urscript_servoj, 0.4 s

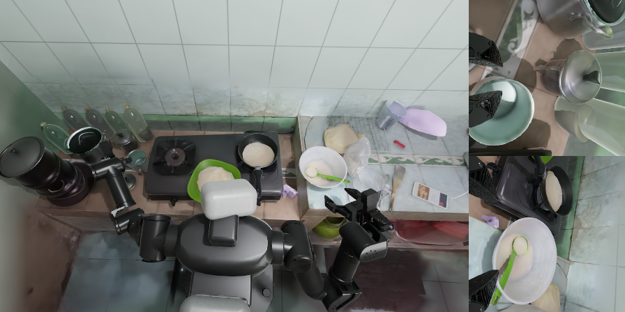R joints 21 -24 -71 -151 4 74 98, 269 -441 387, 75 33 -57, 39 -92 -1, 92. L joints -22 34 27 -80 2 76 -28, 488 628 125, 57 13 -81, 34 -94 8, 33. Camera -128 -41 1395, 47 3 -88, 6 -100 0
servoj([0.3714, -0.4138, -1.2351, -2.6301, 0.0742, 1.2876, 1.7040]) # right
rq_move(0) # right
servoj([-0.3885, 0.5943, 0.4797, -1.3947, 0.0391, 1.3196, -0.4856]) # left
rq_move(164) # left

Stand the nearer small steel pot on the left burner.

servoj([-0.4791, 0.5926, 0.4243, -1.1789, 0.0277, 1.1838, -0.4666]) # left
rq_move(255) # left
